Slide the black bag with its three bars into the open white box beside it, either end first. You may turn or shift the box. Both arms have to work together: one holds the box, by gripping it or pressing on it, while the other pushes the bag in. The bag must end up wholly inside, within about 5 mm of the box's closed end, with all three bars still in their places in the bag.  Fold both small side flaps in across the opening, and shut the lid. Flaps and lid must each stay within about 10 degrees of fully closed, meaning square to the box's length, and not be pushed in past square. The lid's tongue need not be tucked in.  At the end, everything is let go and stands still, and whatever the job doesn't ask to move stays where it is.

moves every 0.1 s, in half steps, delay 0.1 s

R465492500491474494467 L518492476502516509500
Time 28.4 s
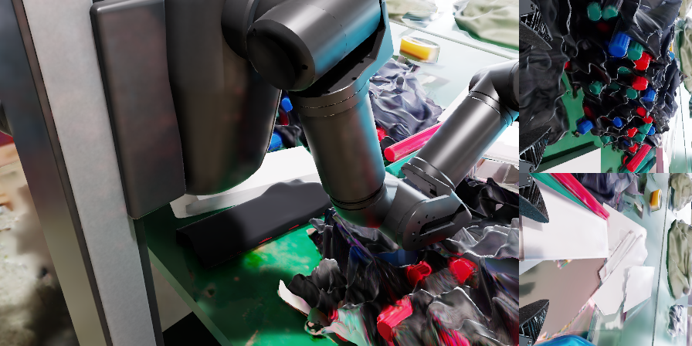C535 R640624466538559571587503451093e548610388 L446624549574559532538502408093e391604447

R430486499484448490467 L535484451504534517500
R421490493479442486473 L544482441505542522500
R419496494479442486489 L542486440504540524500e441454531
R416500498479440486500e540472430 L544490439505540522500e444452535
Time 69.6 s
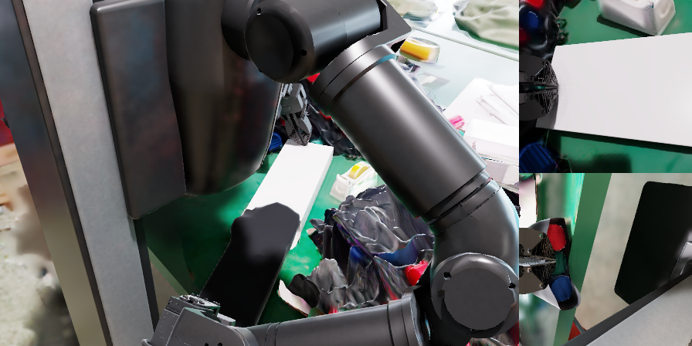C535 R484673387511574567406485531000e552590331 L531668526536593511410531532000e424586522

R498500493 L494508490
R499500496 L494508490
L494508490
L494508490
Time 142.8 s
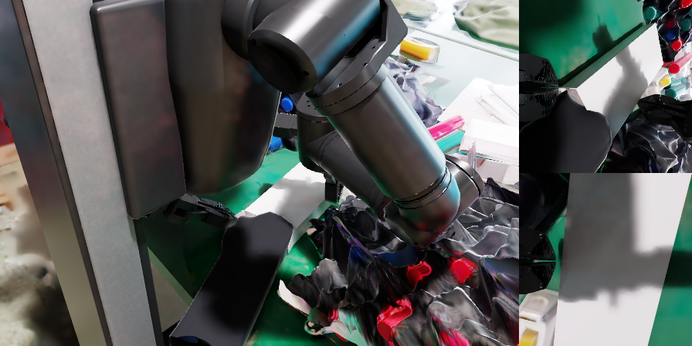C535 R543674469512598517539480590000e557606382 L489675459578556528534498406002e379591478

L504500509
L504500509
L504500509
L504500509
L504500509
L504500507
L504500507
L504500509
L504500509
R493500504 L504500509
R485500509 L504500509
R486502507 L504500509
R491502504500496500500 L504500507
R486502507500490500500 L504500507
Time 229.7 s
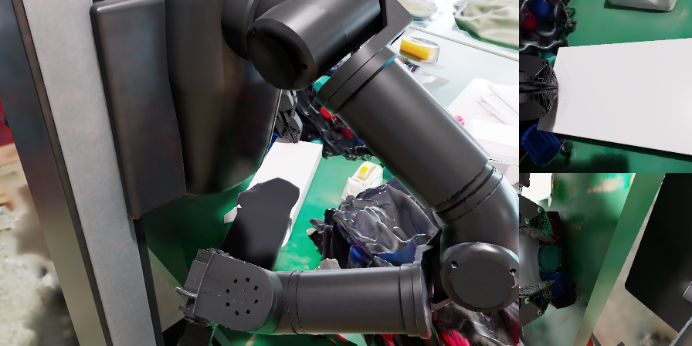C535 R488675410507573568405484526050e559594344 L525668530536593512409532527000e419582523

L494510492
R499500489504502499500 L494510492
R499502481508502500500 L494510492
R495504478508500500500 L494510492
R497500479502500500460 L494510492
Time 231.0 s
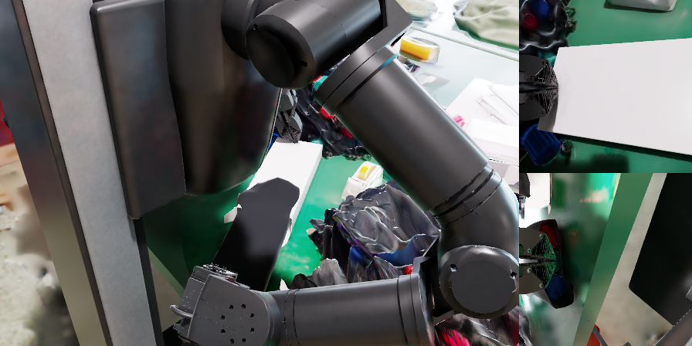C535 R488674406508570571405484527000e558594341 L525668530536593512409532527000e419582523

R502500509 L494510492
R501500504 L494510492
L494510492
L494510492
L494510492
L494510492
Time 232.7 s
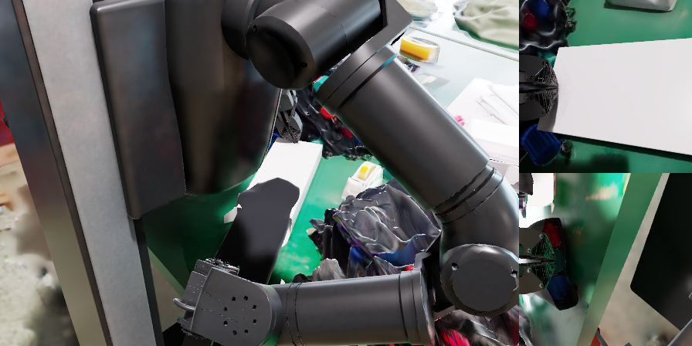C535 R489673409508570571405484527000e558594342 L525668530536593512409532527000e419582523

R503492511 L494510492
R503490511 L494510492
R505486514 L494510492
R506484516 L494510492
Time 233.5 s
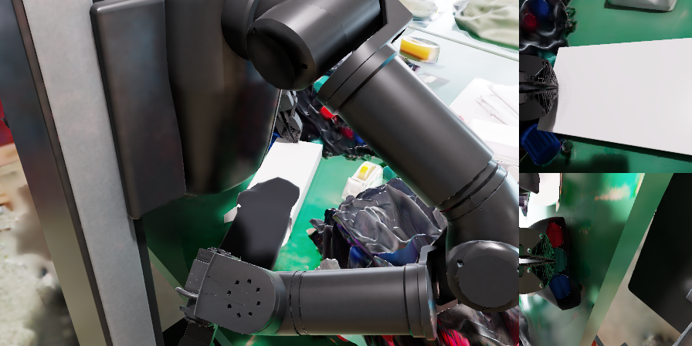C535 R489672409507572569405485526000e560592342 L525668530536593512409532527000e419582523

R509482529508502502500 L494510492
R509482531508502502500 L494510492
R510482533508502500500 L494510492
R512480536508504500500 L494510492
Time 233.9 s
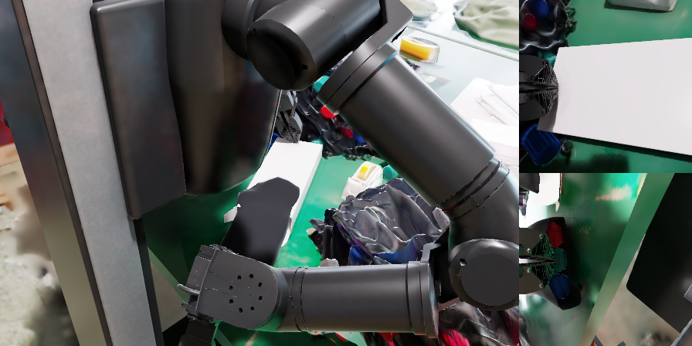C535 R489672409506573568404485525000e560592343 L525668530536593512409532527000e419582523

R513480538510504500500 L494510492
R513480540510504500500 L494510492
R513480540510504500500 L494510492
R513480540510504500500 L494510492
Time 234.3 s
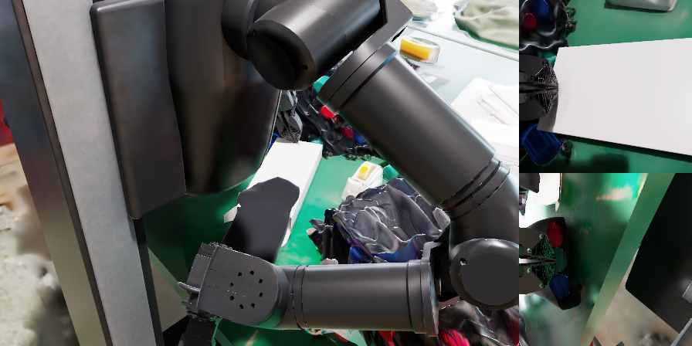C535 R489672409506574567405485526000e561592343 L525668530536593512409532527000e419582523

R513480540513504499500 L494510492
R513480538513504499500 L494510492
R513478538512504501500 L494510492
R513478538512504501500 L494510492
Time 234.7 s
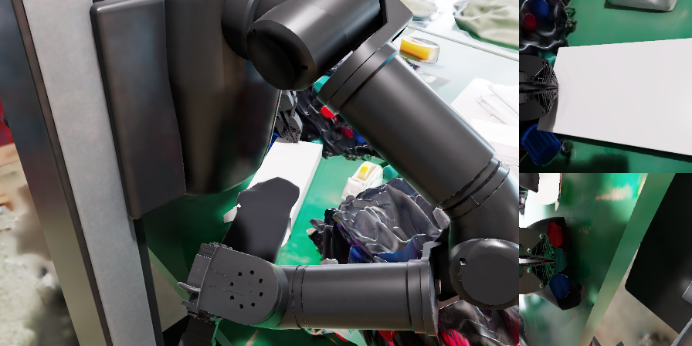C535 R489672410506574567405485526000e561592343 L525668530536593512409532527000e419582523

R513478538510504500500 L494510492
R513478538510504500500 L494510492
R515478539511504499500 L494510492
R516480537513504499500 L494510492
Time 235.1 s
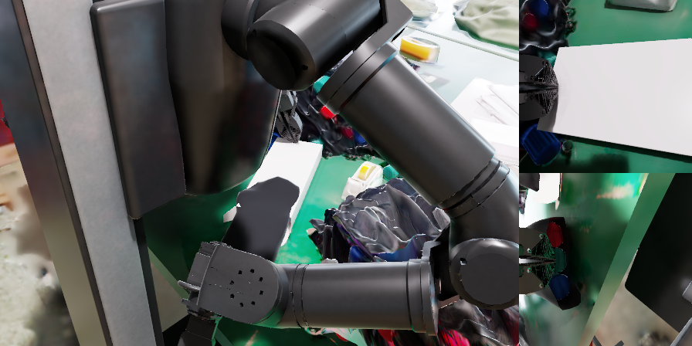C535 R489672410506574567405485525000e561592343 L525668530536593512409532527000e419582523

R516480537513504499500 L494510492
R516480537510504500500 L494510492
R514480536510504500500 L494510492
R516480537511504499500 L494510492
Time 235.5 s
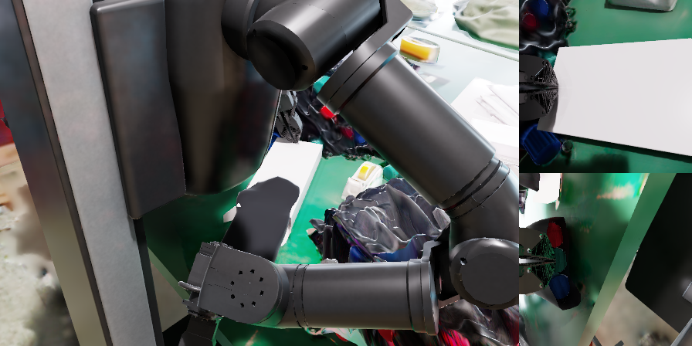C535 R489672410506574567405484525000e561592343 L525668530536593512409532527000e419582523

R516480537511504499500 L494510492
R514480536513504499500 L494510492
R514480536513504499500 L494510492
R514480536510506500500 L494510492
R500500500500500500500 L494510492
L494510492
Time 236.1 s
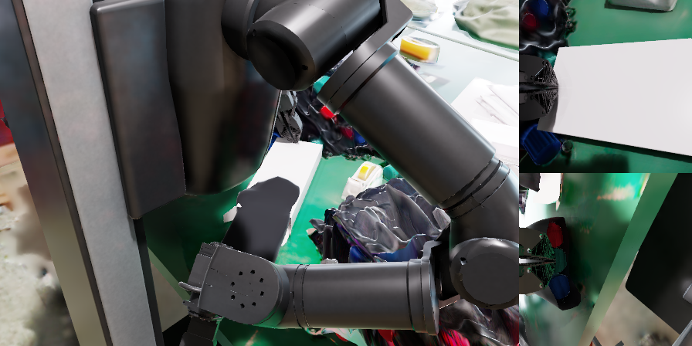C535 R489672410506574567404485525000e561592343 L525668530536593512409532527000e419582523

R501498504 L494510492
R500496506 L494510492
R500496506 L494510492
R500496506 L493488488
R500496506 L491466485
R500496506 L475460467484476490522
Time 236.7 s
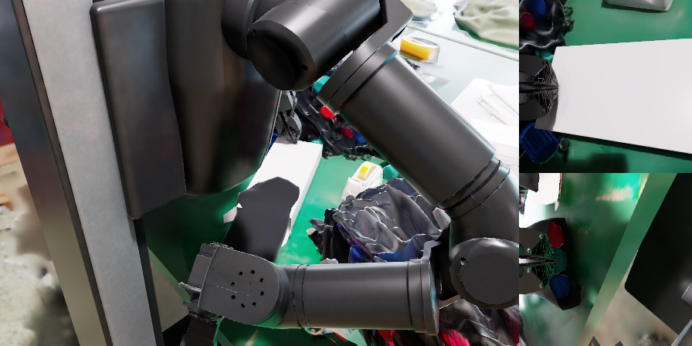C535 R489673410506574567404485525000e561592343 L523667526534594510409530528000e415581523

R500496506 L464462456469448476522
R501496504 L446480437461442474519
R501496504 L442486434461444474508
R501496504 L442490434462442472500
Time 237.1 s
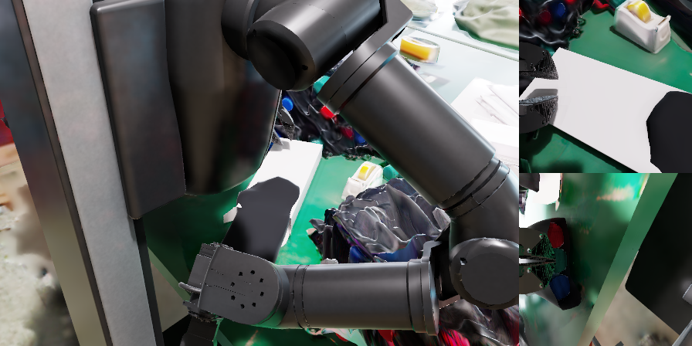C535 R489673410506574568404485525000e561592343 L515661516549587503415549480021e402577519

R501498504 L442494434463442474500e430476468
R501498502 L443498432461444476500e438476468
R501498502 L446496435461444474500
R501498502 L445500439463442474500
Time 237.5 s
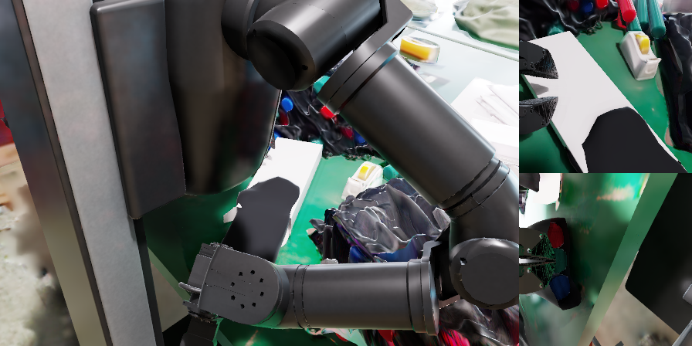C535 R489672410506573568404485525000e561592343 L505660502565576504446551433022e390573513

R501498502 L448504435463442474500
R501498502 L449508432461444476500
R501498502 L449510434461444476500
R501498502 L449516434461442476500
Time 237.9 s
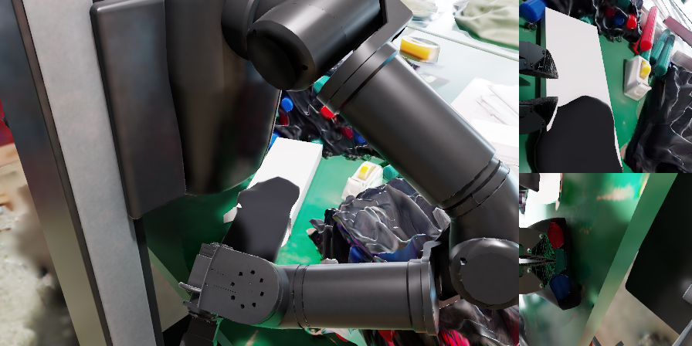C535 R489672410506573568404485525000e561592343 L496660489576563516490535407022e382571506

R501498502 L449520423459442475500
R501498502 L452522418459442475500
R501498502 L458520419459442475500e458552364
R501498502 L469520426474466487500e470534389
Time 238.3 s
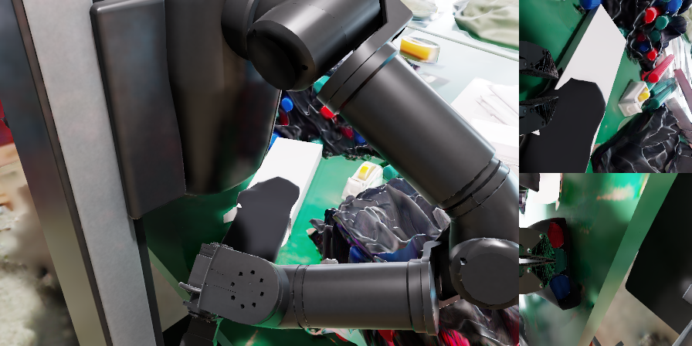C535 R489672410506573568404485525000e561592343 L488662473578554531534503406022e375578490

R501498502 L474518438492488500500
R501498502 L487510453
R501498502 L493508455
R501498502 L497504479
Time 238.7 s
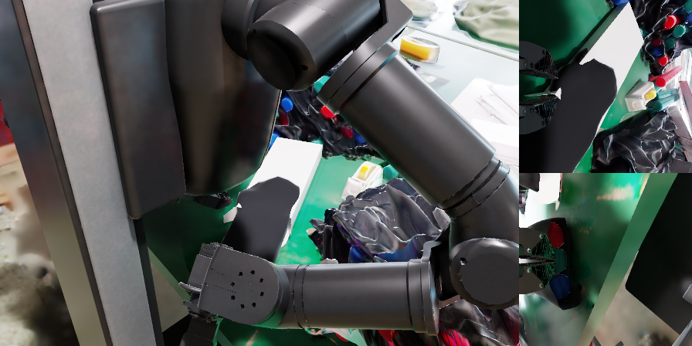C535 R489672410506573568404485525000e561592343 L484664462577555533539500408022e372582477

R501498502 L499502496
R501498502 L500500506
R501498502 L500500506
R501498502 L500500506
R501498502 L500500506
R501498502 L501500504
R501498502 L501500504
R501498502
R501498502
R501498502
R501498502
R501498502
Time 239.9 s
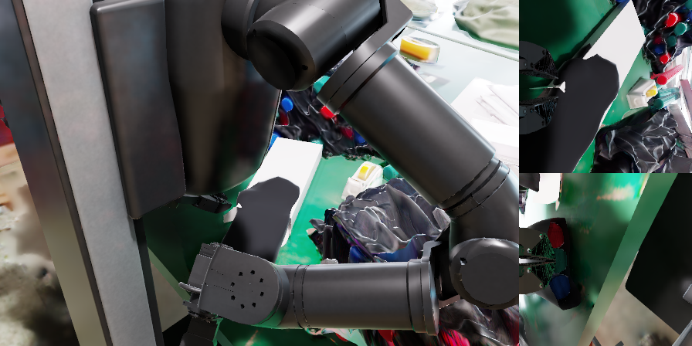C535 R489672410506573568404485525000e561592343 L484665461577555533539500408022e372583475

R501498502 L500518500
R501498502 L502536499
R501498502 L503540497
R501498502 L503536497
R501498502 L503528497
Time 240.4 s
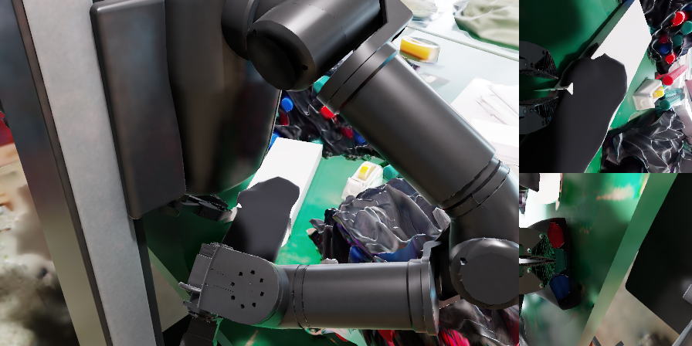C535 R489672410506573568404485525000e561592343 L484672462577555533539501408022e373586473

R501498502 L503520497
R501498502 L501510494500500500478
R501498502 L500506494500500500478
R501498502 L501502494498500500486
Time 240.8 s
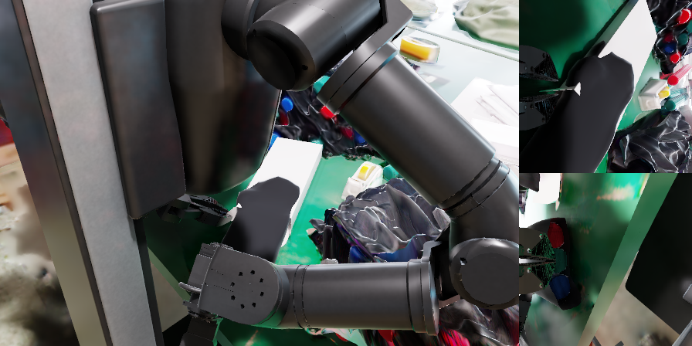C535 R489672410506573568404485525000e561592343 L485675461577555533539501408001e374588471

R501498502 L501500496
R501498502
R501498502
R501498502
R501498502
R501498502
R501498502
R501498502
R501498502
R501498502
R501498502
R501498502
R501498502
R501498502
R501498502
R501498502
R500496506506504501500 L503500497
R500496510512506501500 L503498495
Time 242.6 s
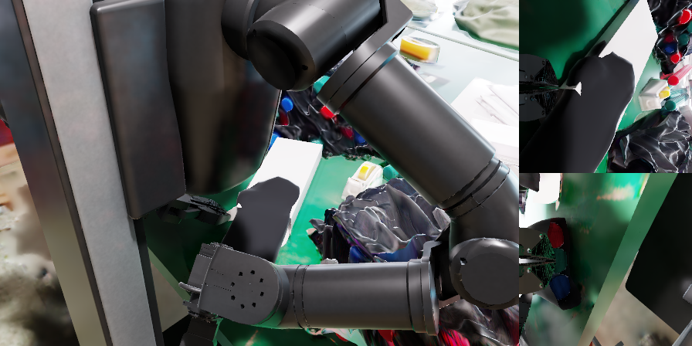C535 R489672410506573568405484526000e560592343 L485675461576555533540501408001e374588471

R499496512510504500500 L503498495
R497496514 L503498495
R497494514 L504496493
R496492516 L506496493
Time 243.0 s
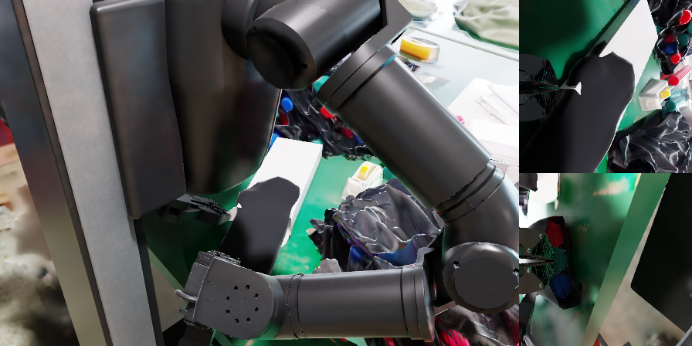C535 R489673410508571570405484527000e559594343 L485675461576555534540501408001e374588471

R494492517 L506496491
R492492516 L506496491
R492490516 L506496491
R492490516 L506496491
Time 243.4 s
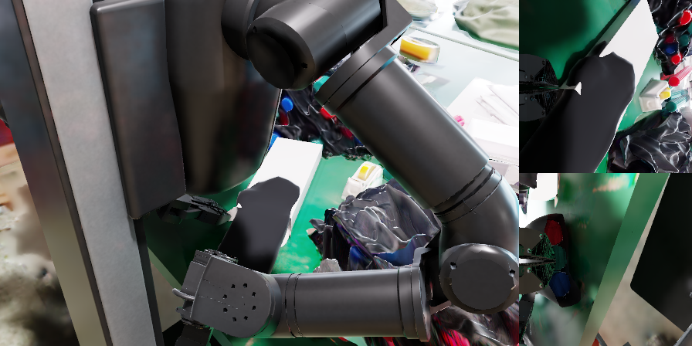C535 R488673411508571570405484527000e558595343 L485675461576556534540501409001e374588471

R492490516 L506496493
R494492515 L506496493
R499492514 L506496493
R499492514 L506496493
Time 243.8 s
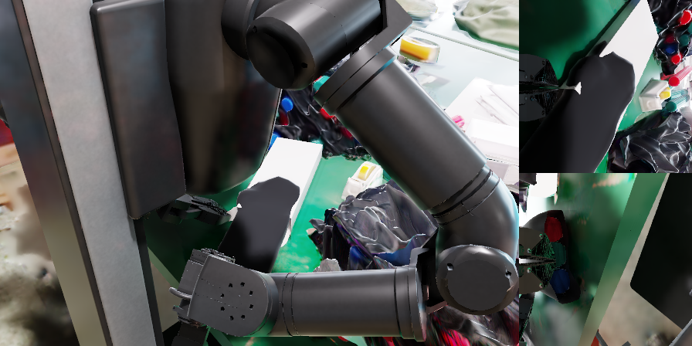C535 R487673411508571570405484527000e558595344 L485675461576556534540501409001e374588471

R499492514 L506496493
R500492515 L506496493
R500492515 L506496493
R500492515 L506496493
R500492515 L506496493
R500492515 L506496493
R500492515 L506496493
R500492515 L506496493
R500492515 L506496493
R500492515 L506496493
R500492515 L506496493
R500492515 L504496493
R504492517 L504496493
R507492520 L506496493
R513490524 L506496493
R516488529 L504496493
R518488533 L504496493
R521486538507502498500 L506496493
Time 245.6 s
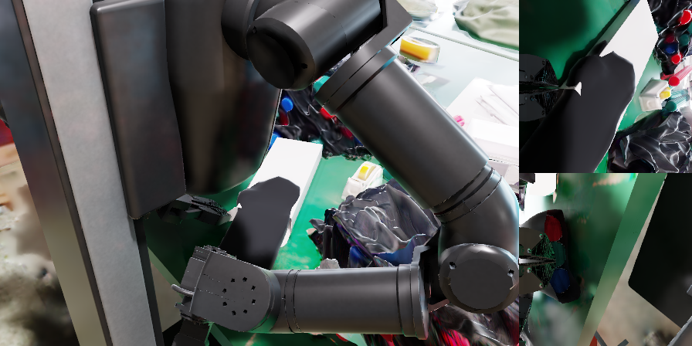C535 R487673411506572569405483526000e559595344 L485675461576556534540501409001e375588471

R523484541507504498500 L506496493
R524484545509504498500 L504496493
R523482547511504499500 L504496493
R524482551511504499500 L504496493
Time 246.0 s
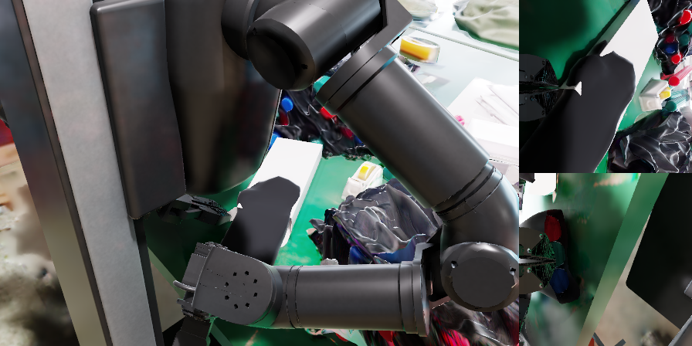C535 R487673412506573568405483526000e559594344 L485675461576556534540501409001e375588471

R526480554511504499500 L504496493
R527480556511504497500 L504496493
R527478558511504497500 L504496493
R528478561511506497500 L504496493
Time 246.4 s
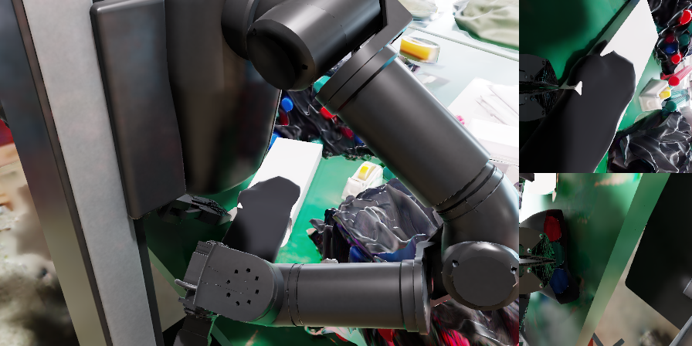C535 R487673412505574567405484525000e560594345 L485675461576556534540501408001e375588471

R528476563513506497500 L504496493
R527476565513506497500 L504496493
R529478567513506499500 L504496493
R530476569515506500500 L504496493
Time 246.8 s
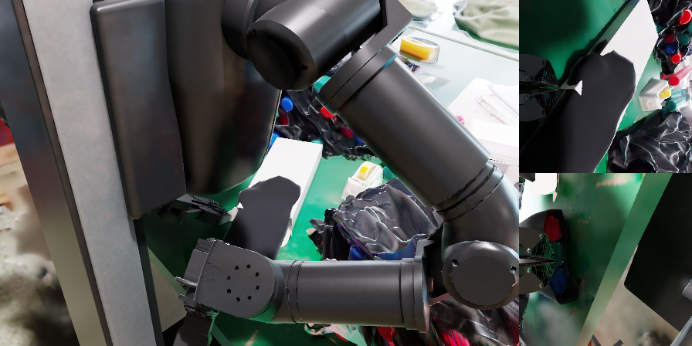C535 R487674412505574567405484526000e560594345 L485675461576556534540501408001e375588471

R530476569515504498500 L504496493
R531476567513504497500 L504496493
R531476567513506497500 L504496493
R529476567515506498500 L504496493
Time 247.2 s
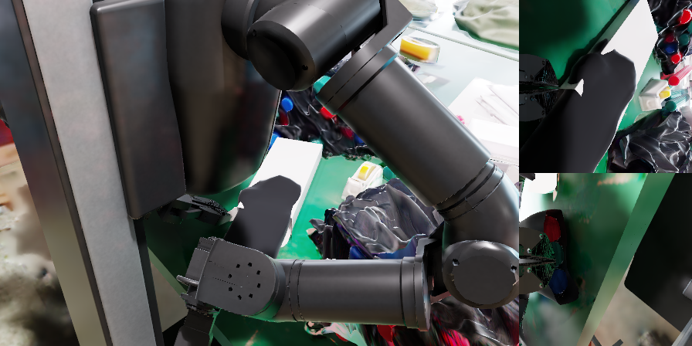C535 R487674413505575566405484525000e560594345 L485675461576556534540501408001e375588471

R527476565515506498500 L502496492
R500500500500500500500 L501496494
R500500500 L501496494
R500504492 L501496494
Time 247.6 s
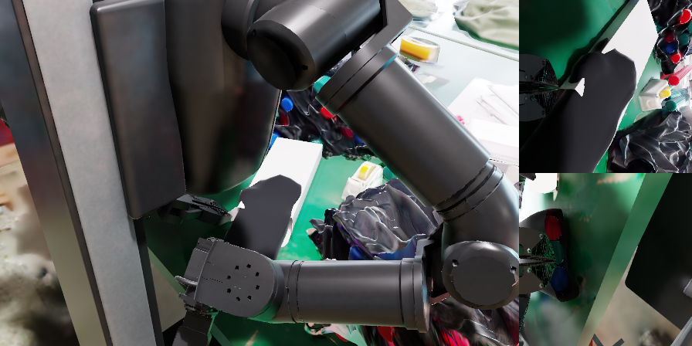C535 R487673413505574567405483526000e560594345 L485675461576556534540501408001e375588471

R499504489 L501496494
R499504489 L501496494
R499504489 L501496494
R499504489 L501496494
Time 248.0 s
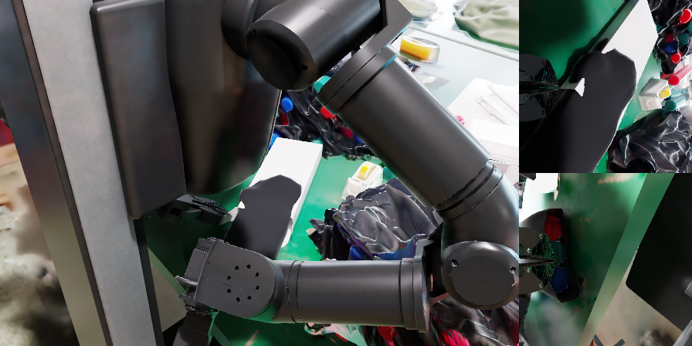C535 R487673413505574567405484526000e559595345 L485675461576556534540501408001e375588471

R499506481504502499500 L501496494
R497506472509504496500 L501496496
R499508473 L501496496
R502510476
R507508489
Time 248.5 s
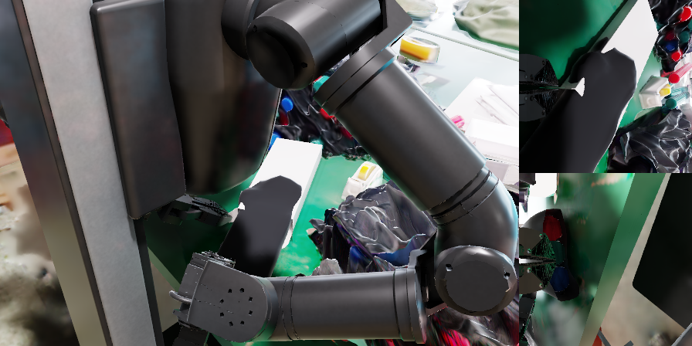C535 R487673411508569572405483527000e558595344 L485675460576556533539500408001e375588471

R507510496 L501498504
R505504503 L503498505
R506500508 L503498505
R507498512 L501498504
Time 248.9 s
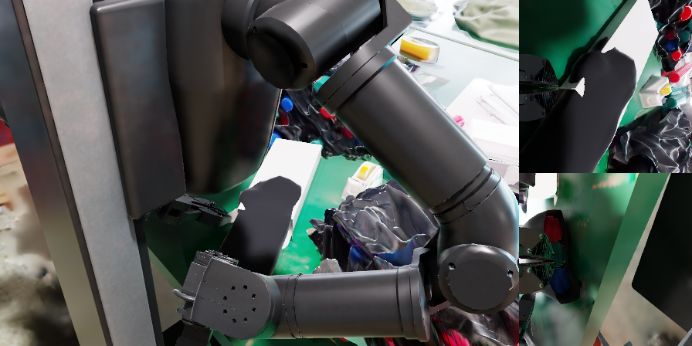C535 R488673412507571570405484526000e559595344 L485675460576556533539500408001e375588471

R508494516 L501498504
R509492521
R513492524
R514490526
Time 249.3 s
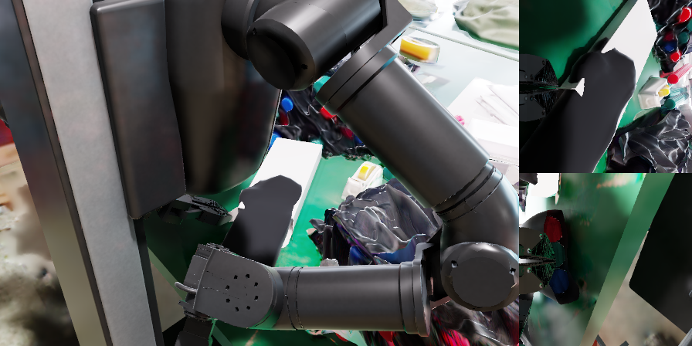C535 R488673413507572569405484526000e560594345 L485674460576555533540500408001e375588471

R515488531
R515488532
R516486535506502500500
R516486537506502500500
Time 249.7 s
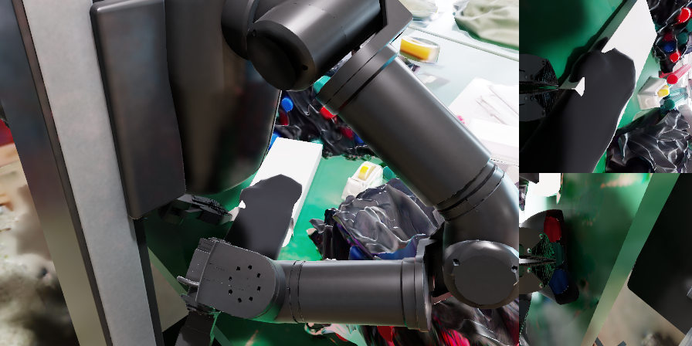C535 R488673413506573568405484526000e560594345 L485674461576555533540501408001e375588471

R517486537509504498500
R517486537509504498500 L499502496
R517486537509504498500 L499502496
R517486537509504498500 L499502496
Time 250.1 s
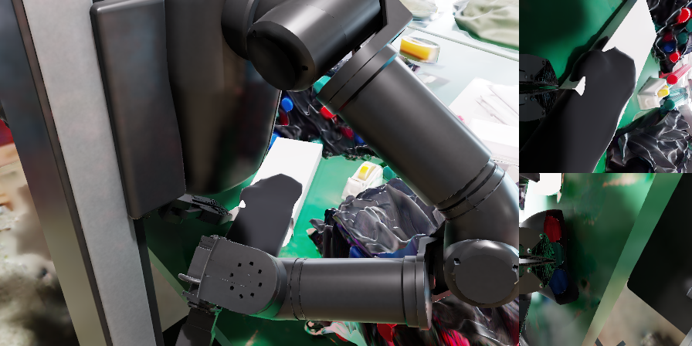C535 R488673414506574567405484526000e561594346 L486674461577555533540501408001e375588471

R516486537509502498500 L499502496
R516486537509502498500 L499502496
R516486537509504498500 L499502496
R516486537508504500500 L499502496
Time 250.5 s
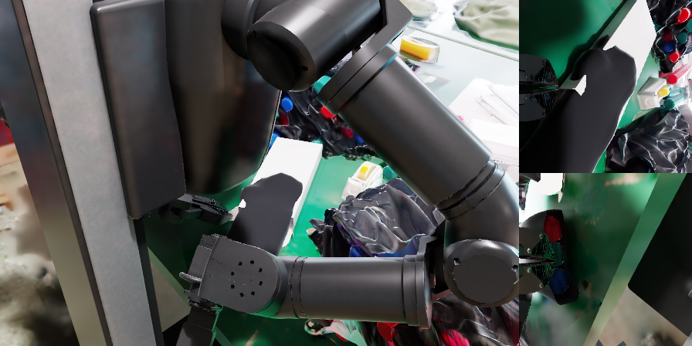C535 R489673415506573568405484526000e561594346 L486674461577555533540501408001e375588471

R516486537508502500500 L499502496
R516486535509502498500 L499502496
R516484535509504498500 L499502496
R516484535509504498500 L499502496
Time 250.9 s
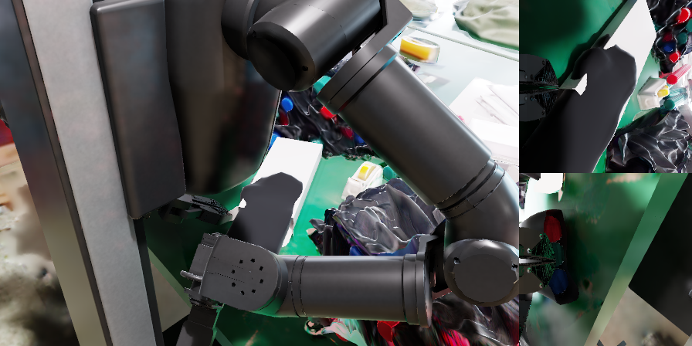C535 R489673416506574568405484526000e561594346 L486674461577555534540501408001e375588471

R516486535509504498500 L499502496
R516486537509502498500 L499502496
R516486537509502498500 L499502496
R516486537509504498500 L499502496
R516486535507504498500 L499502496
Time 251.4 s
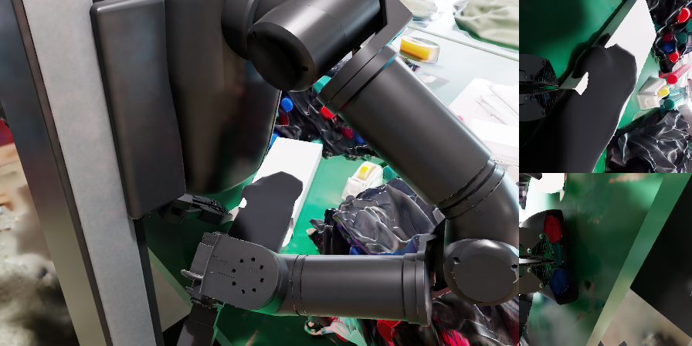C535 R489673416506573568405484526000e561594347 L486674461577555533540501408001e375588471

R516486535506502500500 L499502496
R514486534508502500500 L499502496
R516484535509502498500 L499502496
R516484535509504498500 L499502496
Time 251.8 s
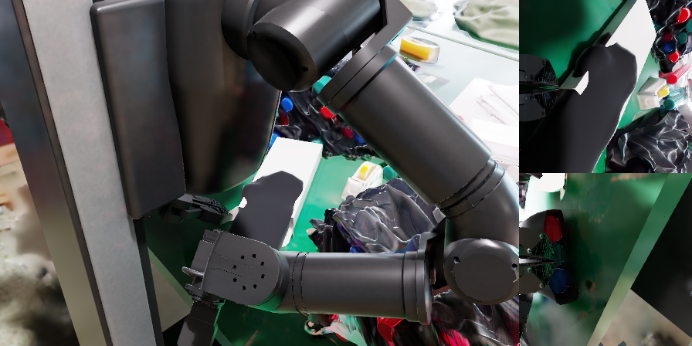C535 R489673417506574567405484526000e561594347 L486674461577555534540501408001e375588471

R516486535509504498500 L499502496
R516486535509504498500 L499502496
R516486535509504498500 L499502496
R516486535509502498500 L499502496
R516486537509502498500 L499502496
R516486537509504498500 L499502496
R516486535509504498500 L499502496
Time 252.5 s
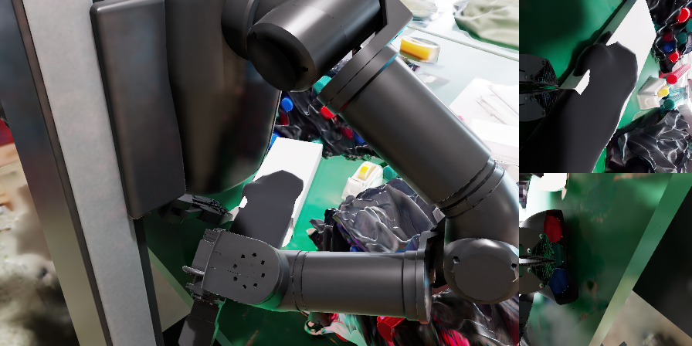C535 R489673418506574567405484526000e561595347 L486674461577555533540501408001e375588471

R516486537508502500500 L499502496
R516486537508502500500 L499502498
R518484535509504498500 L499502496
R518484535509504498500 L499500496
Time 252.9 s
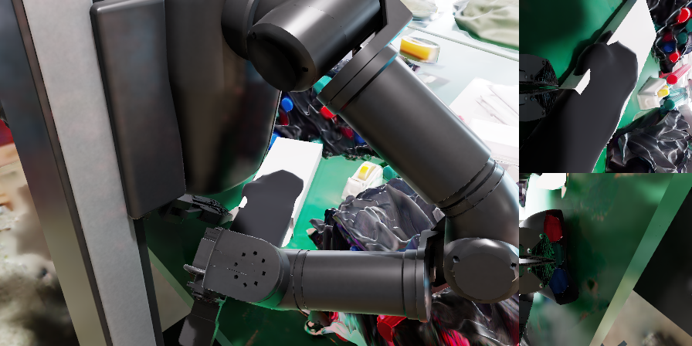C535 R489673418506574567405484526000e561595348 L486674461577555534540501408001e375588471

R518484535509504498500 L499502496
R518486535509504498500 L499502496
R517486537509504498500 L497502495
R517486537509502498500 L497502495
R517484537509502498500 L499502496
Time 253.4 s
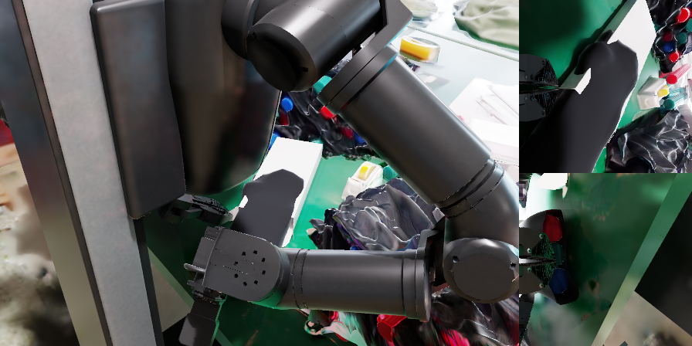C535 R489673419506574567405484526000e561595348 L486674461577555534540501408001e375588471

R518484535509504498500 L499502496
R516486535509504498500 L497502495
R514488526507504498500 L497502497
R512490517507504498500 L497502497
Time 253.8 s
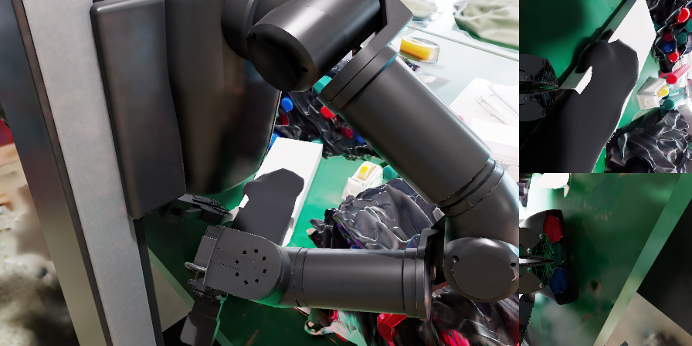C535 R490673420506573568405484526000e561595348 L486674461577555533540501408001e375588471

R509492513509502498500 L497502495
R507494512506502500500 L497502497
R507496506 L497502497
R506498501 L497502497
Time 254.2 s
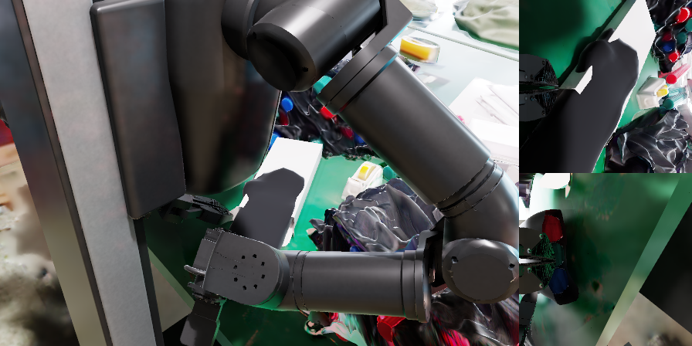C535 R490673420507572569405484526000e561595348 L486674461577555533540501408001e375588471

R503500497 L497504497
R502502492 L497504497
R501502494 L497504497
R501502494 L496504499
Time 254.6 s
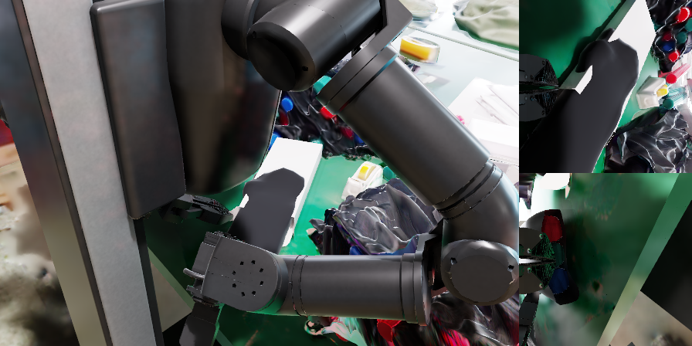C535 R490672420507571570405483527000e561595347 L486674460577555533539500408001e375588471

R501502496
R501502496
R503502497
R503502497
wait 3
R503500505
R506498510
R507496514
R510492519
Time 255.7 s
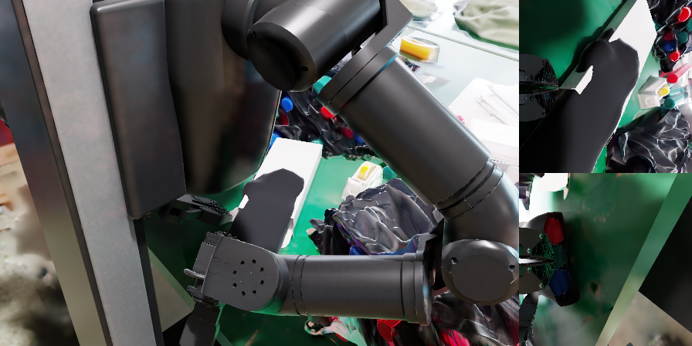C535 R490673419507572569405483527000e561595347 L485674460577555533539500408001e375588471

R511490523
R512488528
R515488531
R516486533506502501500
